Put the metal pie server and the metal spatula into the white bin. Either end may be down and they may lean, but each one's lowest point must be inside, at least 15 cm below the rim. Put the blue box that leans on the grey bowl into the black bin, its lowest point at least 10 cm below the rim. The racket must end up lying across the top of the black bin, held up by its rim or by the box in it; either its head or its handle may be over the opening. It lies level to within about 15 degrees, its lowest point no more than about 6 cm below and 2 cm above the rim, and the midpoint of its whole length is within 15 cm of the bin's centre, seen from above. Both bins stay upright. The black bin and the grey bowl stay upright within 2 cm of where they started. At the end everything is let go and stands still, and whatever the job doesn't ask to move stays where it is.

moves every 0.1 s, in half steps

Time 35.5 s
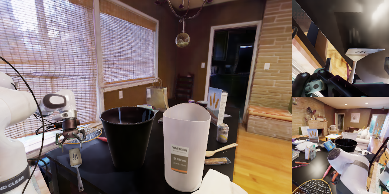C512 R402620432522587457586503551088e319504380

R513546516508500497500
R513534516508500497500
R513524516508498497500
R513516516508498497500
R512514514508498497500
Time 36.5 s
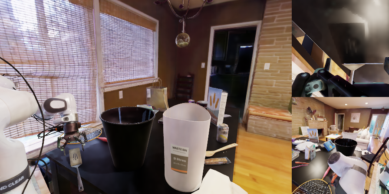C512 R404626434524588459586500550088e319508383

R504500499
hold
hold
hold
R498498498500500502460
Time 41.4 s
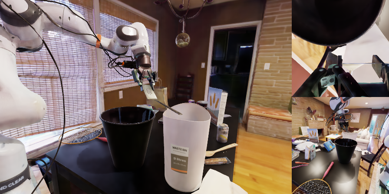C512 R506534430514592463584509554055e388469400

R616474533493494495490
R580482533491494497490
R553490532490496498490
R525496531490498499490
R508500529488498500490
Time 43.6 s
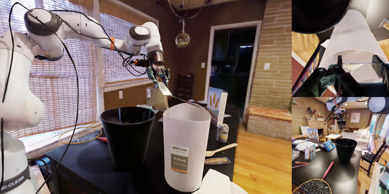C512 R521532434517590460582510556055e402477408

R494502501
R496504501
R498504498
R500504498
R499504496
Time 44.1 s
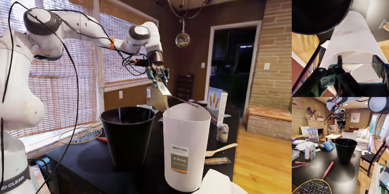C512 R520532434516590460582510556055e402476408

hold
hold
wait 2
R504498499
R489492496502492498490
R476488491506484499490
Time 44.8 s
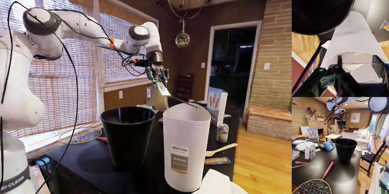C512 R519532434516590461582510557055e400475406

R453480483510468499490
R434476476514456500490
R421478473518448501490
R433496482517458506490
R433502482517454506490
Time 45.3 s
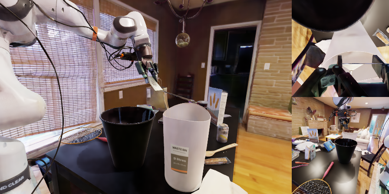C512 R507526430524593473567505574055e385465392

R444498480517454504490
R448482475516454502490
R470474478522466509490
R495468479524476515490
R532470473528486528490
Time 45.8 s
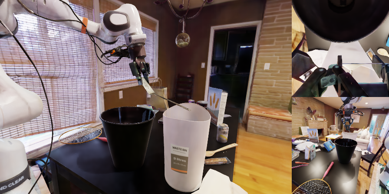C512 R499526425518598489549501587055e380460378

R554476470531494542490
R572490469534496552490
R591496470539498557490
R604510466539498557490
R610520463537498555490
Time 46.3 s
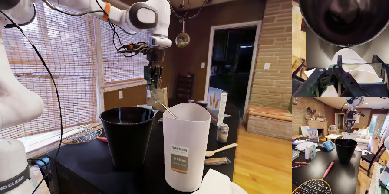C512 R509532417487599506547501588055e407459364

R610538465534500550490
R608548466531504546490
R602564469526506541490
R595576470522506537490
R583584473516504528490
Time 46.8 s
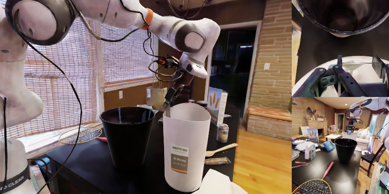C512 R524550410459588524546498589055e442476348

R575582475511504523490
R561564477506504513490
R553548476505502505490
R545532475
R539522474499500496490
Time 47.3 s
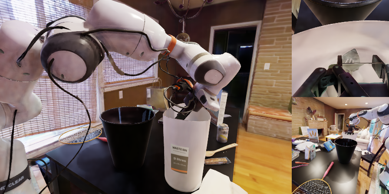C512 R530571409448580529547499588055e457492346

R537508474499502494490
R537498476499502492490
R535484479499502490490
R535484479499502490490
R535484479499502490490
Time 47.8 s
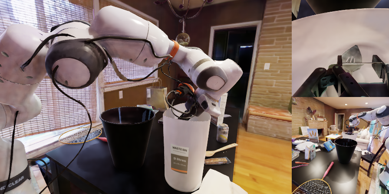C512 R531574408447579529547499588055e459494346

R533484479499502490490
R533484477499502490518
R533486477499502490518
R533486477499502490518
R533482479498502488511
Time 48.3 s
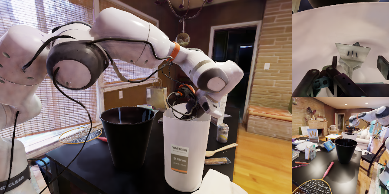C512 R532575407447580529547499588071e459495346

R528476484499502490500
R519476489497502492500
R507482493
R497488496
R491494497
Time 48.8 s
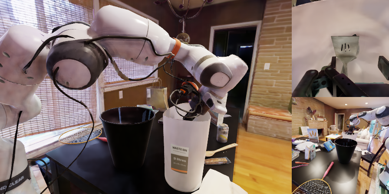C512 R536572406451582530548497588073e459495346

R491498497
R491502497
R491502495
R491502495
R491500497
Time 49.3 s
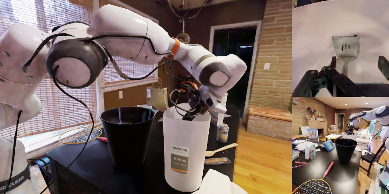C512 R536573406451582528548498588073e459494347

R494498499
R496498499
R496498499
R498498498
hold
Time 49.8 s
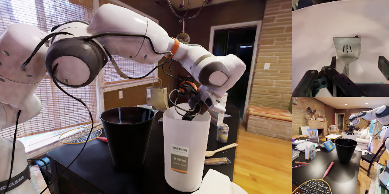C512 R535573405451582528548499588073e458494347

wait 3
R499498504
R499498504
R499498504
R506474501
R512452498
R524410500501502496500
R537378507501504492500
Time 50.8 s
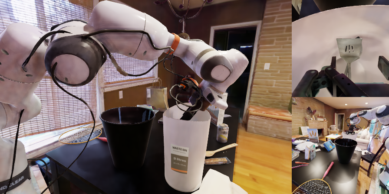C512 R536566403451583527548499588073e458493347

R542364538499508482500
R542364566496512472500
R537386602492514463500
R533406625489514455500
R531438643487516451500
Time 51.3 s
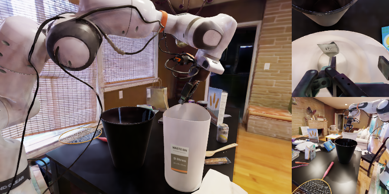C512 R542543417469591527553493584073e452485355

R528466647484516450500
R528506647482514450500
R530534645483512452500
R529564643485510456516
R531584641486508460516
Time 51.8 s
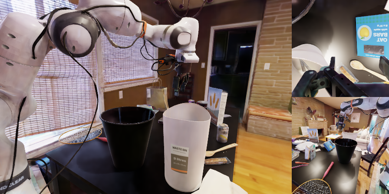C512 R544543447497598520557485581080e446480367

R533600639488506463513
R535608638491504465500
R537620638493504465500
R539628638495504464500
R538634634495502464500
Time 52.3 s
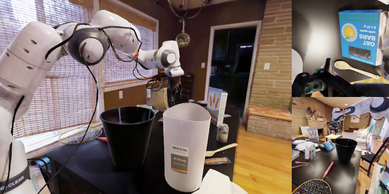C512 R547563470518598511556480580089e447486380

R538636632494502462500
R539628626495500464500
R538620622497500464500
R538600608498498470500
R537586596498498472500
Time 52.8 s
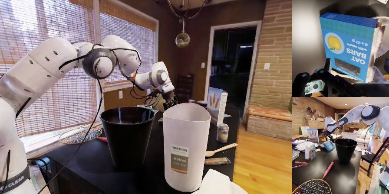C512 R549585488536593506553475581089e449498394

R534564576499498478500
R531546562501498482500
R527528547502496488500
R524516537502496490500
R519510530503496491500
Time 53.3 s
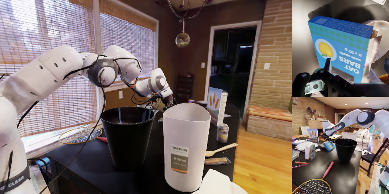C512 R551591494541591504552473581089e449506401

R516510526503496493500
R512510527501496494500
R510512527501496494500
R508514525501496494500
R505512519
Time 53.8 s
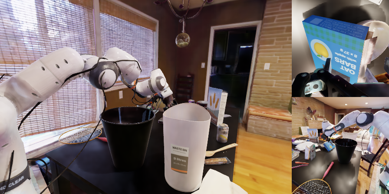C512 R552591496543590505551471581089e449508402

R503506510
R504500501
R503494495
R501494496
R497496496
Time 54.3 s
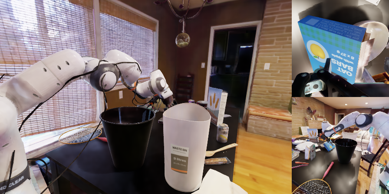C512 R553592498544589506550470581089e450510403

R495498497
R495500495
R495500495
R495500495
R495500495
R495500495
R495500495
R495500497
R495498497
R496496499
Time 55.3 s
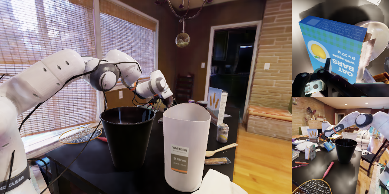C512 R553593497544590506550470581089e450510403

R498496498
hold
hold
hold
hold
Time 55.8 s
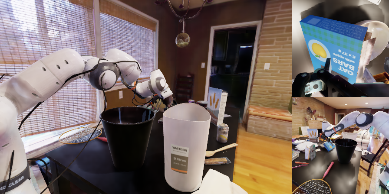C512 R553592497544590505550470581089e450510403

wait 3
R509518505
R517534506498500502500
R526548508
R532556509
R534556511
R532550511
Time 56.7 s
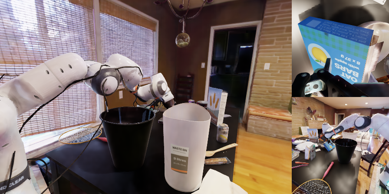C512 R555599496543590505551471581089e451515403

R530544510
R524538509
R519532507
R515530508496496501500
R513520508496494501500
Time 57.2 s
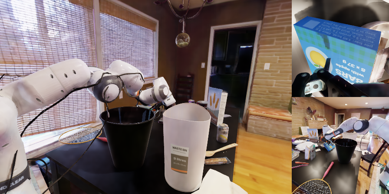C512 R558604496543590505552471581089e452521404

R511514508496496501500
R507510507
R505508507
R503508506
R503508506
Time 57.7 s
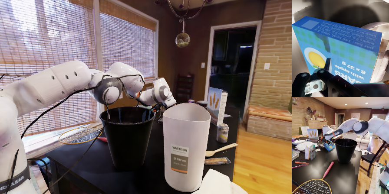C512 R558606496542590505551472581089e452524405

R505504505
R509494507
R513486504
R512482502
R510486499
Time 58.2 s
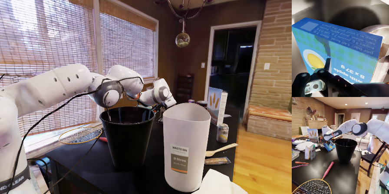C512 R559606497542590504550473582089e452527407

R504492497
hold
R498504498
R498504498
R498504498
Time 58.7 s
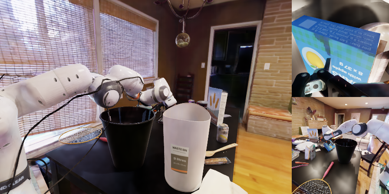C512 R559606497543590504550472582089e452527407

hold
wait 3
R495500493
R492500485
R487492478
R486482472
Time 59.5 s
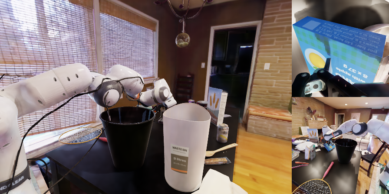C512 R558607496542591504550474582089e452525406

R481470466
R478464461
R471460458501500496492
R469460454501500496492
R464460451501500496485
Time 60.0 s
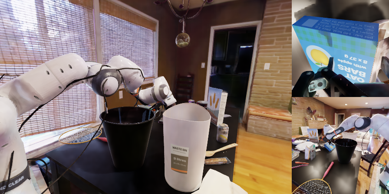C512 R556603491541591505550473582079e452514402

R464458449501500496491
R464460451501500496484
R465462453501500496491
R465466457501500494490
R466472461
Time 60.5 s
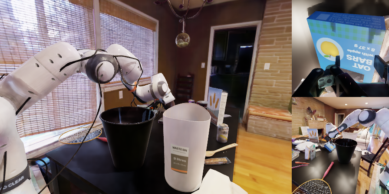C512 R552598484541591504550474582060e450502396

R468476464
R470480464
R473482468
R475484469
R481486479
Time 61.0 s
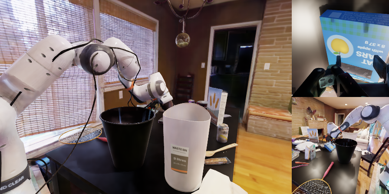C512 R548597478541591504551474582058e448495393

R486486488
R491486495503500493500
R494486499503500493500
R496486501503500493500
R496486503503498493500
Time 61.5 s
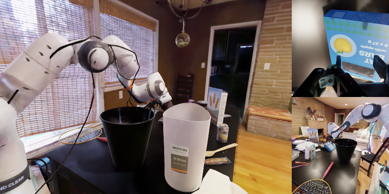C512 R547596477541591504551474582058e447493392

R496488501
R498492498
R500496498
hold
hold
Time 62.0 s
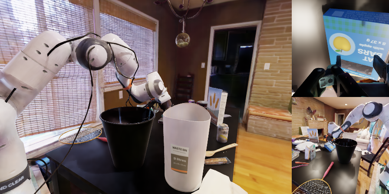C512 R546595477543590505549472582058e446492392

hold
hold
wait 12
R502508488495500507530
R502514473490500514530
R504526449483498523527
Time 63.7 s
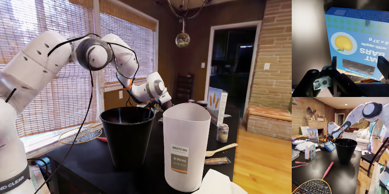C512 R547596475542591503550474583075e447492391

R502532431477498534518
R502536421476496540509
R500536419474496542500
R499538423474494542500
R495540426474494544500
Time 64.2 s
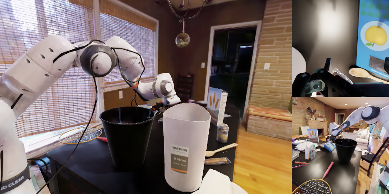C512 R549602458523596487552499585089e452498389

R494540430476494544500
R494540434476496544500
R494542446482496539500
R494544458485496535500
R493550477490498526500
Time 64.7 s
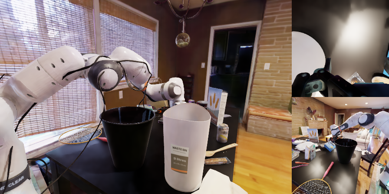C512 R549610445504596473549522584089e457509391

R490552487491498522500
R488554498492498517500
R486552502494498513500
R489546508496498511500
R492538511497498509500
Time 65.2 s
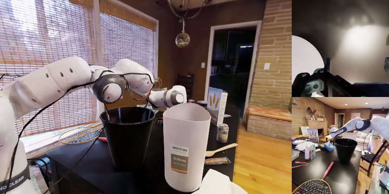C512 R549621444499595469548527583089e459520393

R496524515501498506500
R499512520503498506500
R499504522505498505500
R502500524507496503500
R500500524507496503500
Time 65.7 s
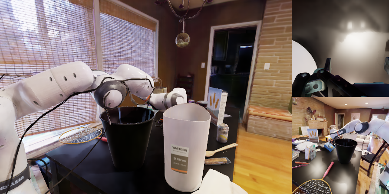C512 R551624446500596471549526583089e459525395

R500500526509496503500
R502502530510496501500
R502504530512496500500
R502506530512496500500
R502506530512498500500
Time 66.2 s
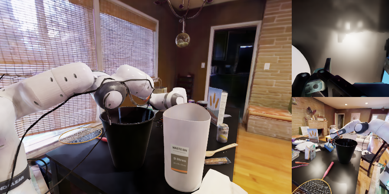C512 R553624450502597475549521585089e459526395

R500506528510498501500
R500506526510498501500
R497506523509498503500
R494504517507498503500
R494502515507498503500
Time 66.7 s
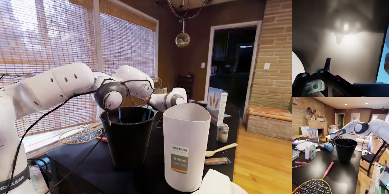C512 R554624452504597478549518586089e459526395

R494502515507498503500
R494502515505498503500
R492502513505498503500
R492504513505498503500
R493504509
R495504505
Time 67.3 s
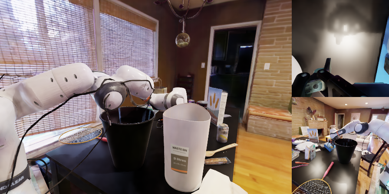C512 R553624453503598480549516586089e459526395

R496504503
R496504501
R496504501
R496502501
hold
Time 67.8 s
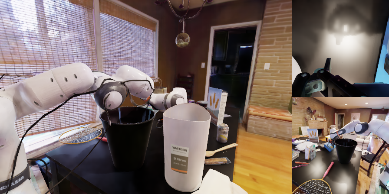C512 R553625453503598480548516586089e459526395

hold
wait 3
R501502506502500500500
R503502510504500499500
R508502515506500497500
R511504517508500497500
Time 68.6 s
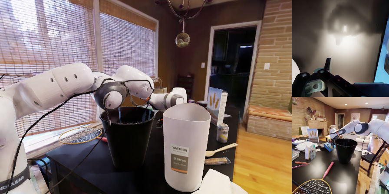C512 R553625455503598481548515587089e459526396

R513504520507500495500
R515506520507500495500
R515506520509500495500
R515508520509502495500
R514506514508502497500
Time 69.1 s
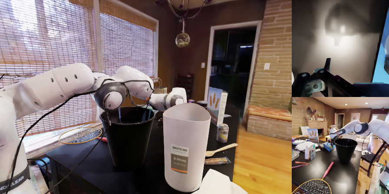C512 R555625458505599485548510587089e459526396

R509506509
R509506505
R509506505
R509506505
R509506503
R509506503
R509506503
R504500501502500500500
R502494500500500500500
R500488500
R500484498
R498482500500500500460
R494482501500502502460
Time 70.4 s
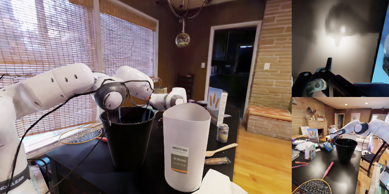C512 R555624458506599486548510587081e459527396

R490482503501502504460
R488484502501504504460
R486484500501504504464
R486486500501506506473
R486486498501506506483
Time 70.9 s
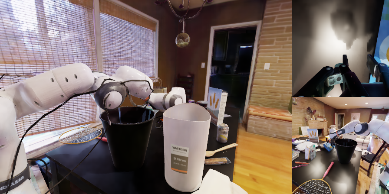C512 R553625461504599488548509587034e459526397

R486488498501506506492
R485488496501506506500
R487490494499506506500
R491488491499506504500
R492486489499506504500
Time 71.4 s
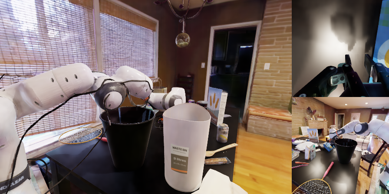C512 R551625462502599489548508587030e459526397

R494486489498506502500
R494486489498506502500
R496486488498506502500
R496484488498506502500
R496486486
R498486488
R499490490
